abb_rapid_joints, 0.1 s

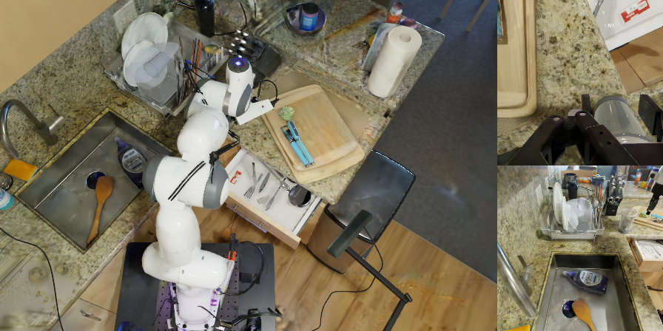R joints -12 11 -3 -112 1 128 -46, 596 -164 173, 8 -2 -100, -48 88 -5, 52. Camera -275 -184 1482, 45 0 -89, 0 -100 1
MoveAbsJ [-12.5,11.5,-3.1,-112.1,1.4,128.1,-46.4], vmax, fine, tool0;
g_MoveTo 52.2;

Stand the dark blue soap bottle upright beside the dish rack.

MoveAbsJ [-7.3,1.2,0.3,-126.1,-3.4,134.0,-35.8], vmax, fine, tool0;
g_MoveTo 52.1;
